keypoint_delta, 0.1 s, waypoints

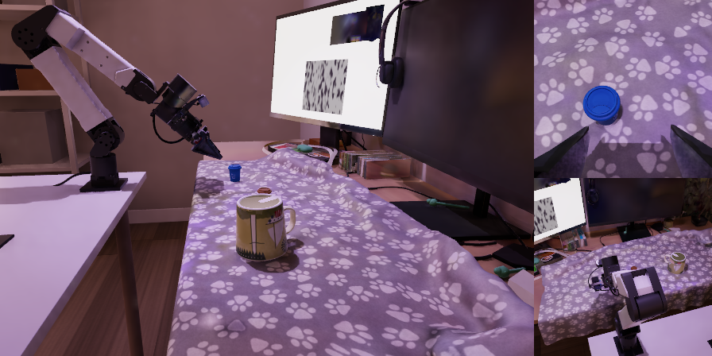R -133 200 951, 71 69 15, 22 -2 -98, 60. Camera 295, 0 27 96, 100 0 0

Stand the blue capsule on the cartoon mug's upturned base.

R499498508502498495500499504
